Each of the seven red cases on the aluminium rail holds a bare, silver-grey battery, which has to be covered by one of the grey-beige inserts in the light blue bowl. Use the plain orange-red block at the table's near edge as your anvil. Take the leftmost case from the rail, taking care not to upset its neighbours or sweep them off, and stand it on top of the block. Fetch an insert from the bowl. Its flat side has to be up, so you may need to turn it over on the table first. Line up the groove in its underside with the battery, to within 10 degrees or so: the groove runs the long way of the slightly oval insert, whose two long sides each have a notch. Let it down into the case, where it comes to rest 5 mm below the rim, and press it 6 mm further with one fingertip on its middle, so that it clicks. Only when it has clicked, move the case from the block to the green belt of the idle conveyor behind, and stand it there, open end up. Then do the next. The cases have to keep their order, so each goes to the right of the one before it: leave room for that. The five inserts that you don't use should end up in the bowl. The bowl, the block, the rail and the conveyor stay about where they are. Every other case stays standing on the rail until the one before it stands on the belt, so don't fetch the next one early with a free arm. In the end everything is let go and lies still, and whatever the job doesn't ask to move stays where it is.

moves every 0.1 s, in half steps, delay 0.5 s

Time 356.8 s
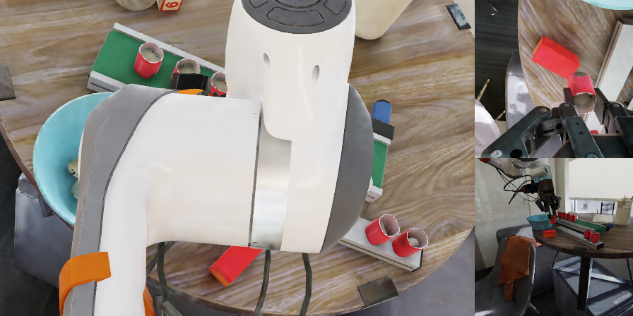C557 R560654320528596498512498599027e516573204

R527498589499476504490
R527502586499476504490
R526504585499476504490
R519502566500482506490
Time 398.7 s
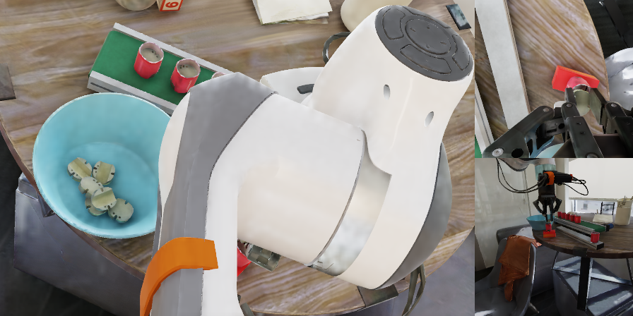C557 R559657312506600496461499408023e519572201

R501504493
R501502493
R500502494
R501500496
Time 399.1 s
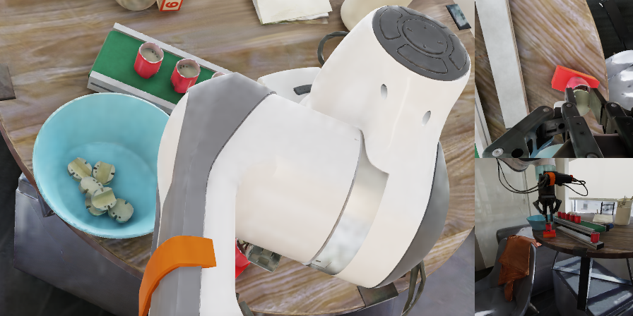C557 R559657312506600496462498407023e519572201

R501498496
R501496496
R501496496
R503496497
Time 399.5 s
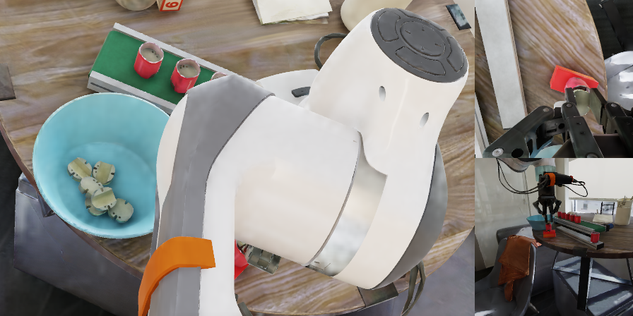C557 R559658311506600495463498407023e519572201

hold
hold
hold
hold
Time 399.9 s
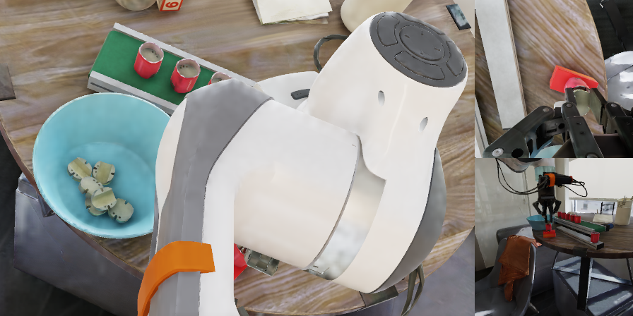C557 R559658311506600496463499407023e519572200

R503504500
R504508501
R504508501
R504506501
R503504503
R503502503
hold
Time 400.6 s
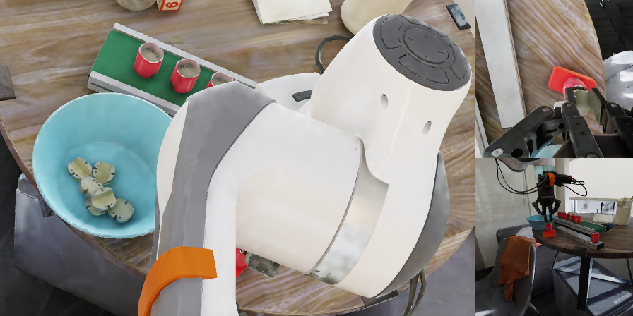C557 R559658310506600496463499407023e519572200

R504502501
R506504500
R506504500
R506504500
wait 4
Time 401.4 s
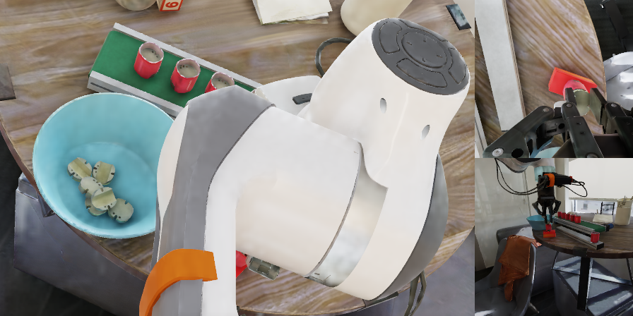C557 R559659310506600496463499407023e519572200

R499504501
R499508501
R499506501
R499504501
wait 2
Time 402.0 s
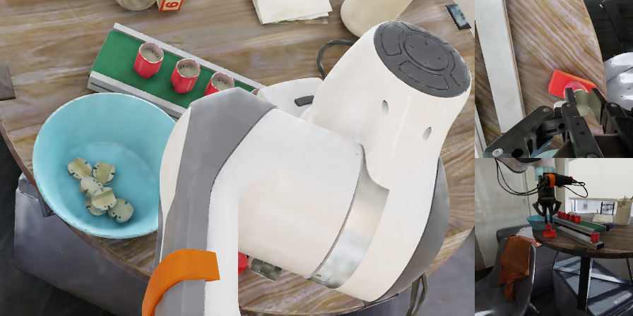C557 R560659310506600496463499407023e519572200

hold
R499500499500500500518
R499500499500500500518
R499500499500500500518
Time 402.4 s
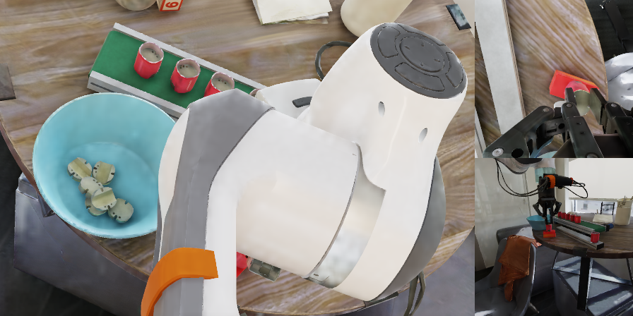C557 R560660310506600496463499407023e519572200

R497500500500500500510
hold
hold
hold
hold
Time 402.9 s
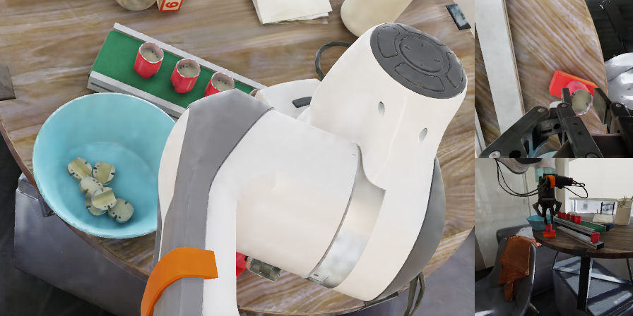C557 R560660310506600496463499407040e519572200

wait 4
R500492500
R500484500
R499476499
R497468497
R491468489501500504500
R487472482501500507500
R486478480500500508500
R481486476501500510500
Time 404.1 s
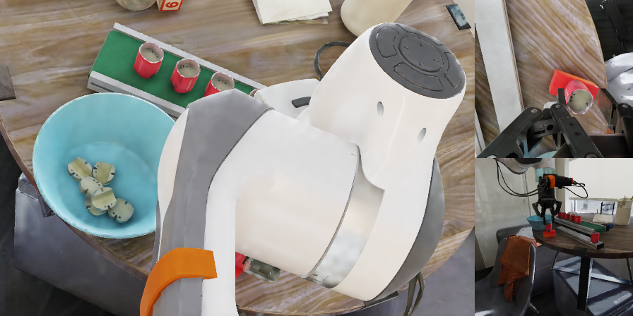C557 R560660310506600496463499407041e519572200

R479492473500500511500
R479496473500500511500
R477498475501500513500
R476500476501500513500
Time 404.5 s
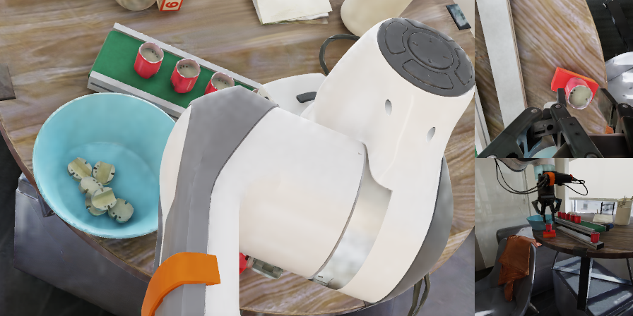C557 R560657310506600498464501407041e519571198

R476502479503500511500
R479502482503500511500
R482500487504500510500
R483498492504500510500
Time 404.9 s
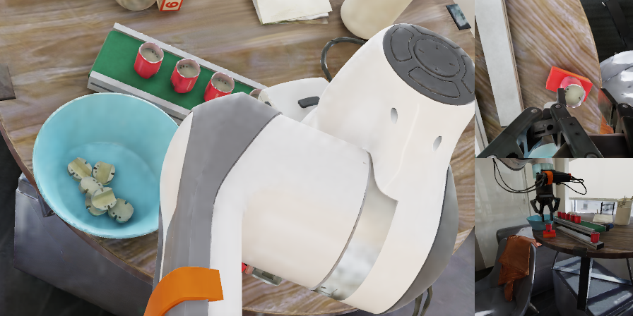C557 R559657308505600498464500407041e519571196

R484496496503500508500
R486496497503500508500
R487496499503500508500
R487496499503500508500
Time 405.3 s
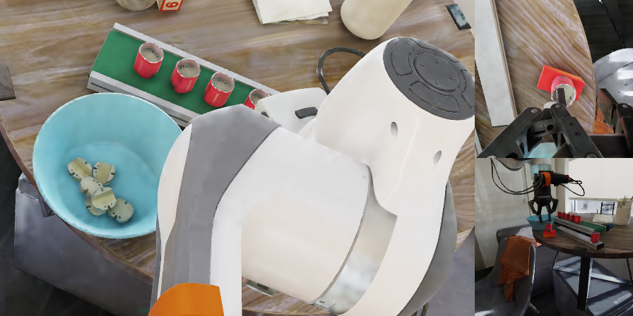C557 R557657306504600498464499407041e519570195

R492496497503500506500
R496496496
R499498496
hold
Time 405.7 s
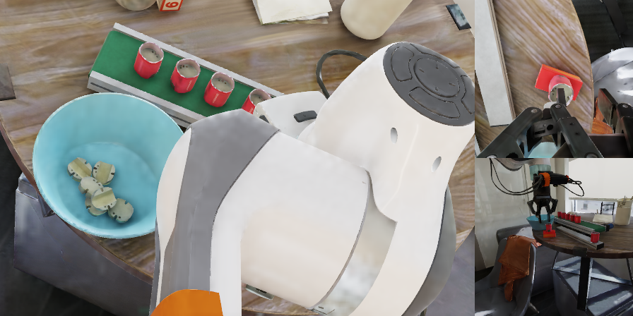C557 R557658306503600498464499407041e519570194

hold
hold
hold
hold
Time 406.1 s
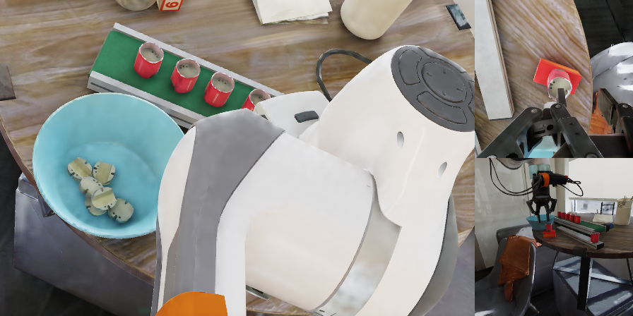C557 R555657306500600499464500407041e519570193

hold
R501506501
R501512501
R503518500
R503520500
R503516500
R504510501
R503506503
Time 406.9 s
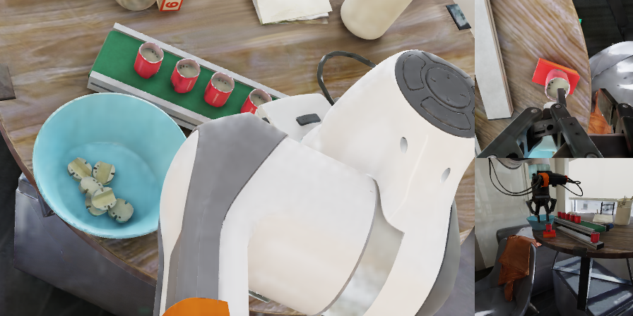C557 R555657305500600500464500407041e519570193

R503504503
R503504503
R503502503
R503502503
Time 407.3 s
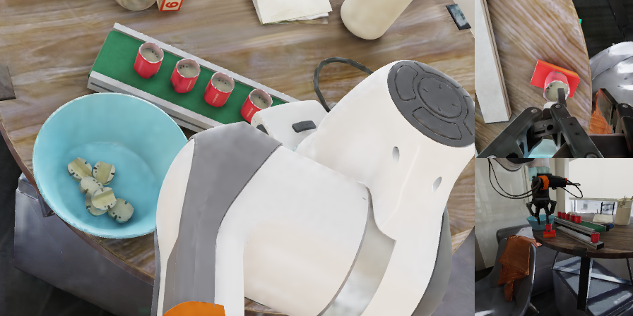C557 R555660305500600500464500407041e519570193

R503502503
R503502503
R503502503
hold
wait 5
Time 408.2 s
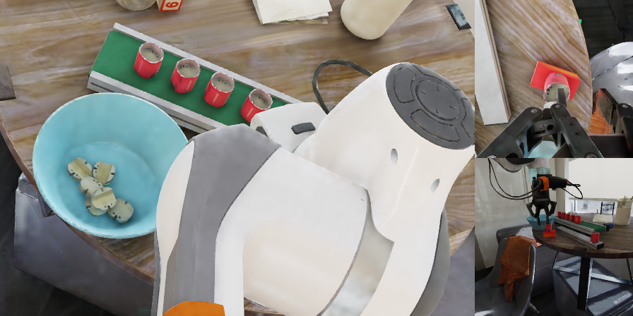C557 R556660305500600500464500407041e520570193

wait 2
R500506500
R500512500
R500512500
R500514500
R499514499
R499514499
R497514497
R496516496
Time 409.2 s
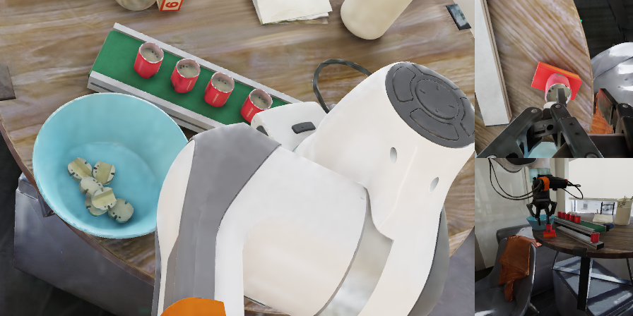C557 R556661305500600499464500407041e520570194

R496518496
R496516493
R496516493
R496516493
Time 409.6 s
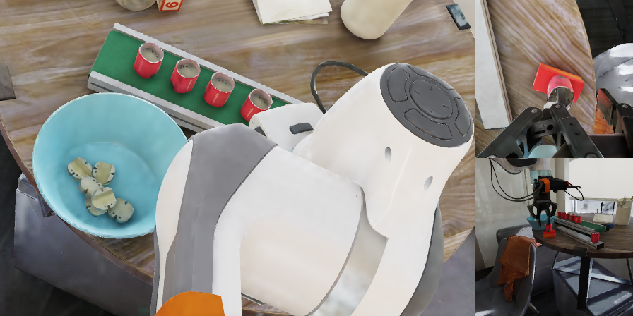C557 R556662306501600499464500407041e520570194

R496516493
R496516493
R496514493
R496510493
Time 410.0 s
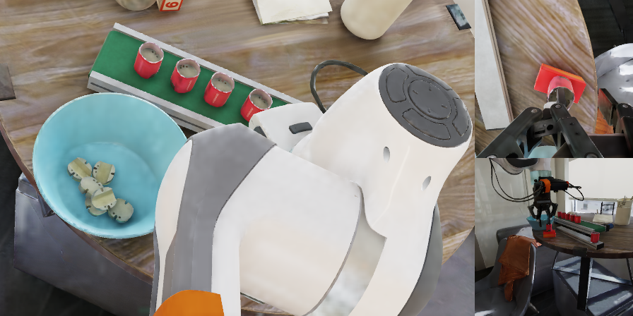C557 R556662306501600500464500407041e520570195

R497506494
R497506494
R497500494
R497494494
R497482494
R497470494
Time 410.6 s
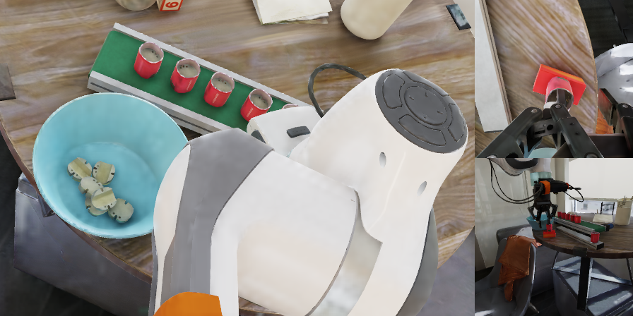C557 R556663306501600500464500407041e520570195

R497460494
R497450494
R496452496496500496500
R496456496493500490500
R497466500490500479514
R499472504484502468513
R500478511483504460511
R502482518480504458500
R504486521481504459500
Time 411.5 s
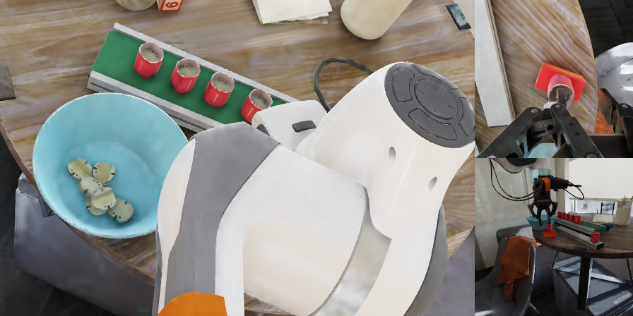C557 R556660307501600500464500407041e519570194

R510486521484506462500
R511486520487506468500
R513484518490506470500
R516488513493506476500
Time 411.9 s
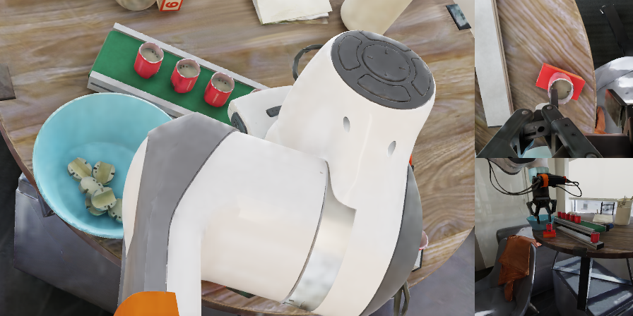C557 R555659307514599495466500406054e518571196

R517492508496506482500
R517496503497506486500
R518496501497506489500
R518494501499506490500
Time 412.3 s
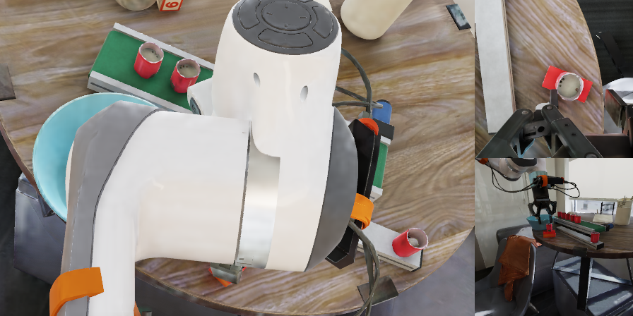C557 R555661310527596489466499406054e517572201

R518494501500506489500
R518494501501506490500
R518494501501504490500
R518496501501504490500
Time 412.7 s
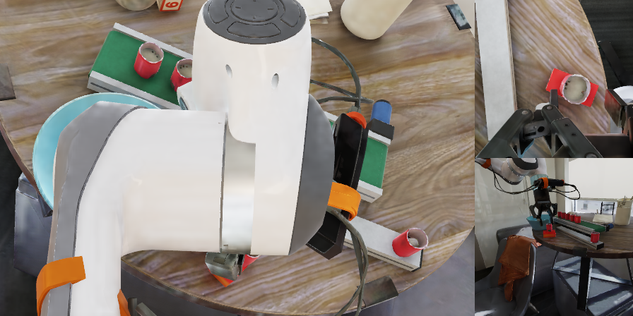C557 R556664311531594487466498406054e516573204

R516492501501504490500
R516490501501504490500
R513486501504504490500
R513484501504504490500
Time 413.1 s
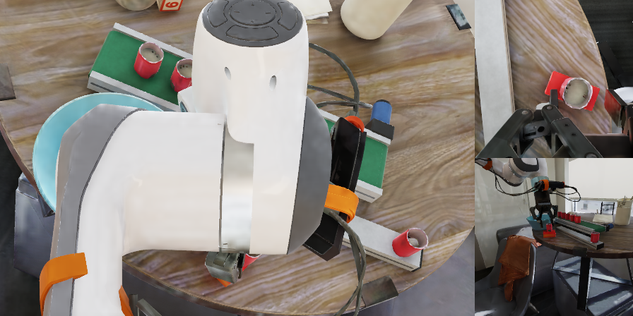C557 R557665310531594485465497406054e516573205

R513484501504504490500
R513484501503504492500
R508486500501502493500
R503486500
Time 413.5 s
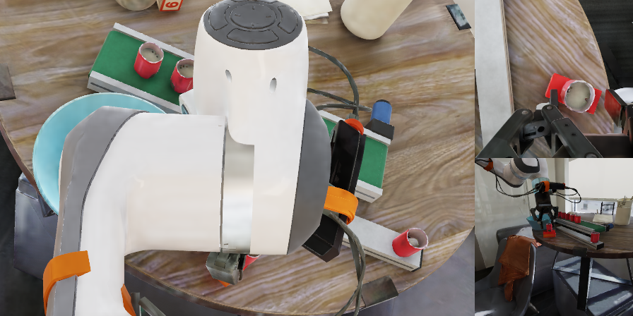C557 R557666310531594485465497406054e516573206

R500488500
R497490500
R496494499
R496498499
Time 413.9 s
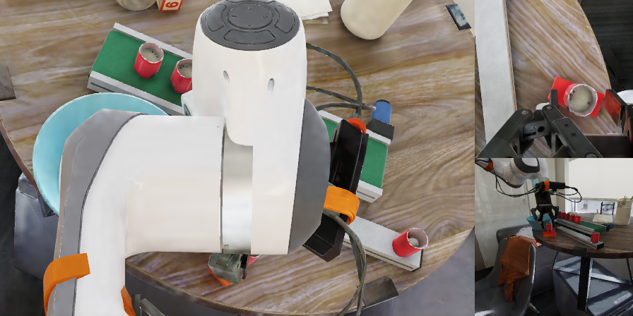C557 R559666310533593485464498407054e516573205

R496500499
hold
hold
hold
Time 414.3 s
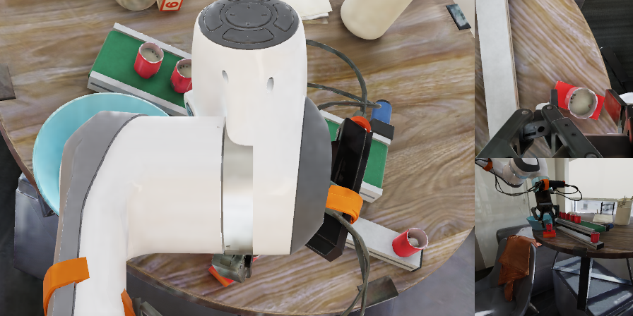C557 R559664311534593486463500407054e516573205

hold
hold
hold
hold
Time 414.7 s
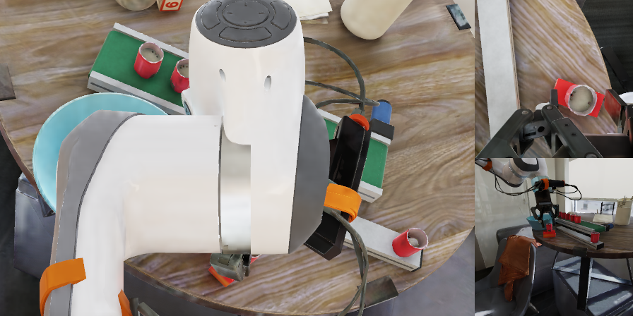C557 R559664311535593486464500407054e516573205

hold
hold
R501500501500500500460
R501500501500500500460
R501500501500500500460
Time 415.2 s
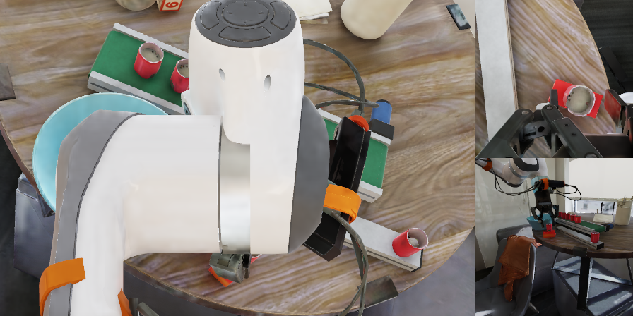C557 R559664310534593486463499407054e516573205

R501500501500500500460
R501500501500500500468
R500500500500500500472
R500500500500500500472
R500500500500500500472
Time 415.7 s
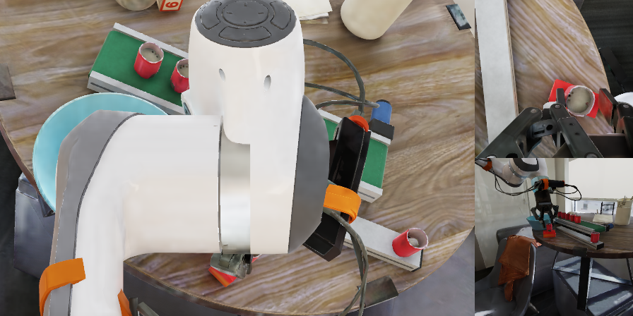C557 R559664310534593486463499407032e516573205

hold
hold
hold
hold
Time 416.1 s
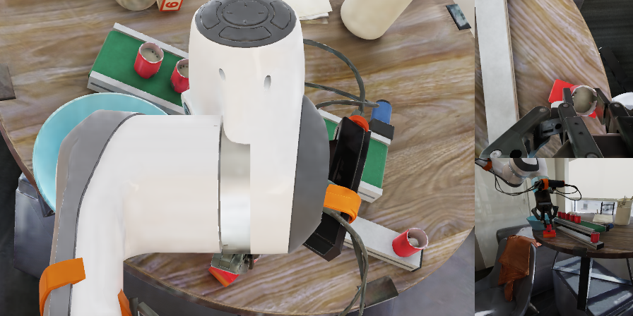C557 R559664310535593486463499407028e516573205

R500492500
R500486500
R501472504
R503460508
R511452523501490501490
R519448535501482501490
R531452554500474503490
R543458568497470503490
R546470568497472503490
R548480576497474503490
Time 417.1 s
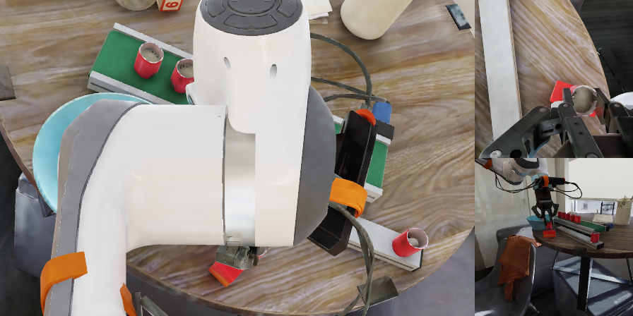C557 R560660311535593486463500407028e516573205

R548486582496474504490
R547488586497474506490
R549492593499474507490
R550496597499472507490
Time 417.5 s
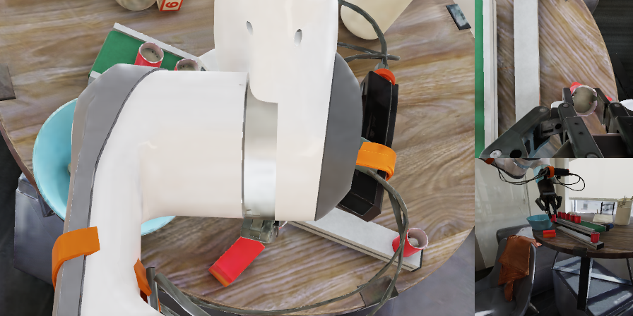C557 R564652319537592491475501403028e517574208

R543500587500476506490
R544508589500476506490
R544514589500476506490
R533512572500480506490
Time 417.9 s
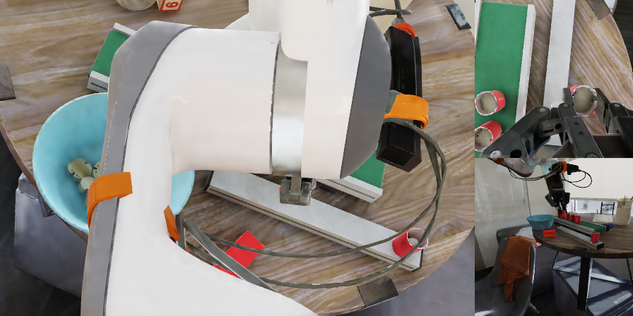C557 R571649329539592495487500401028e518578216

R531520568501484504490
R526524562503486506490
R519520549503488506490
R516526544504490507490
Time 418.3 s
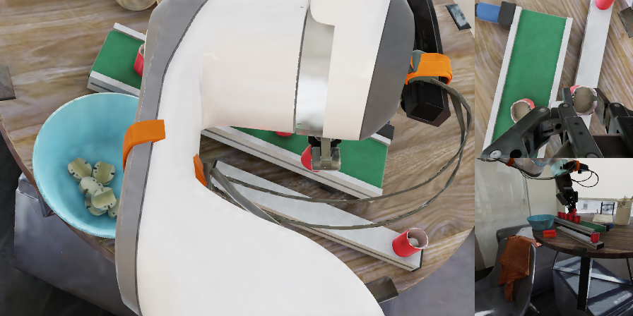C557 R577649339539592498497499400028e519583225

R513528538504492507490
R509524534504494507490
R507524530504494507490
R506524525504494507490
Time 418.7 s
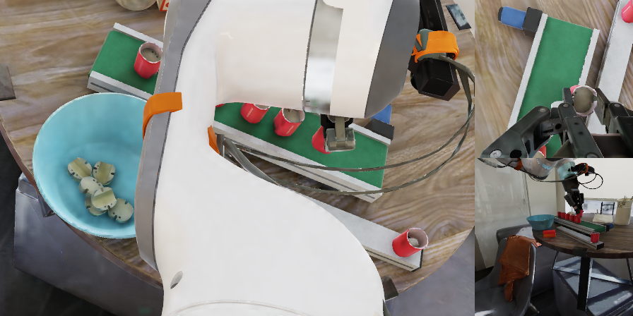C557 R581652346540592499503497400028e521588231

R504522524506494508490
R503522520506494508490
R503522520507494507490
R502520518507494507490
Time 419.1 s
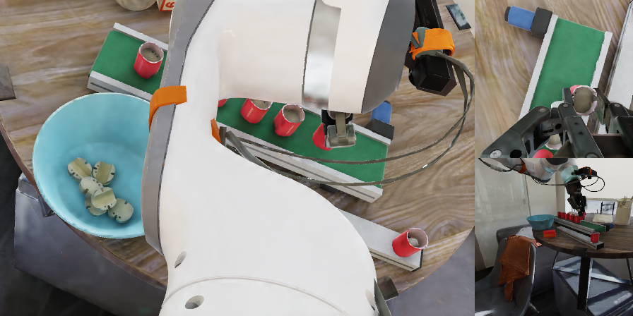C557 R583655348540592498503497400028e522591234

R500520514504494507490
R500518511504494507490
R499514510504496507490
R500510511506496508490
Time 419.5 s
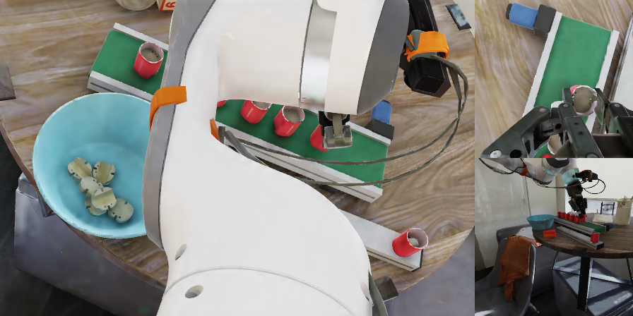C557 R583658350540592498504497400028e522592236

R499508510506496508490
R499508510506496508490
R499508510507496507490
R501506507506496506490
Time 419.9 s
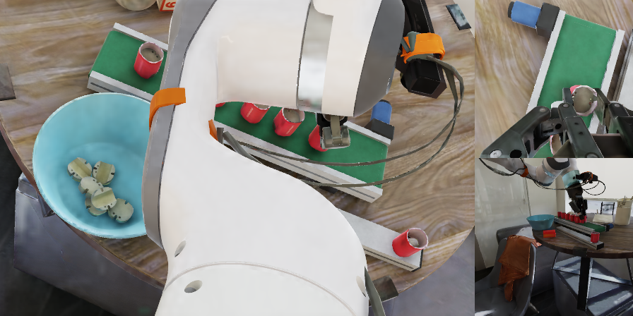C557 R583659350540592498504497400028e522593236

R500506503
R499504499
R497502497
R496498496
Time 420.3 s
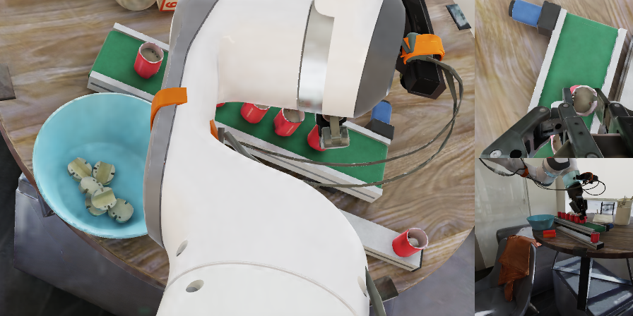C557 R583659351539592500504498400028e522593236

R496496496
R499496496
R499496496
R499496496
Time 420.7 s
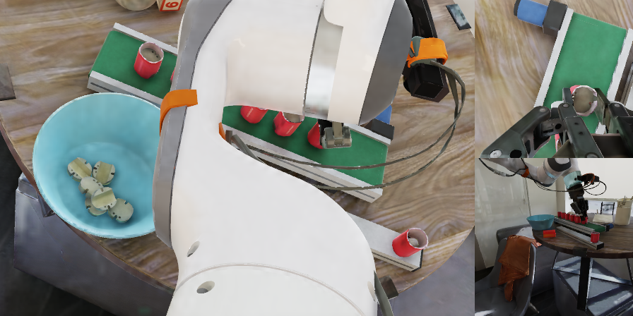C557 R584661352537593502506500400028e523593236

R500498497
hold
hold
hold
hold
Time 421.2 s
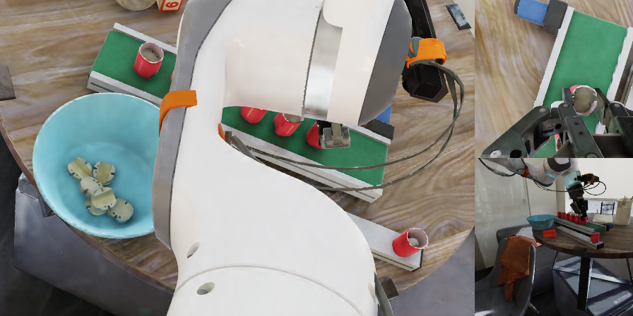C557 R583660352537593502506500400028e523593236

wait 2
R500504500
R500506500
R500506500499500499518
R500504500499500499518
R500502503499500499518
R501502501499500499511
hold
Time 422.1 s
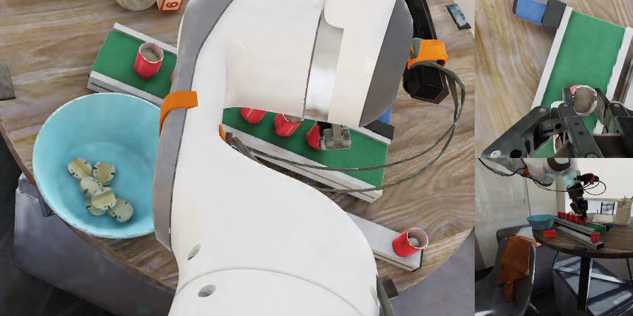C557 R583661351537593502506500400028e523592235

hold
hold
hold
hold
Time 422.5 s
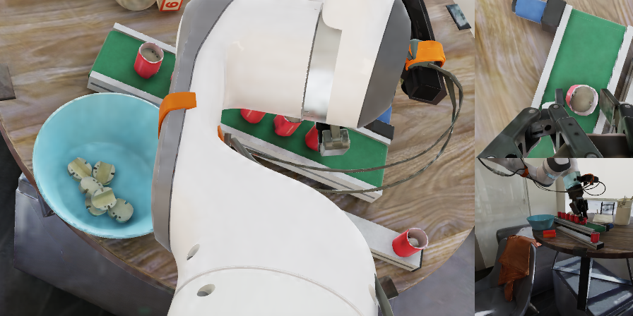C557 R583661351537593502506500400046e523592235

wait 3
R499492501
R496482501
R492466500
R487454499
R489446494
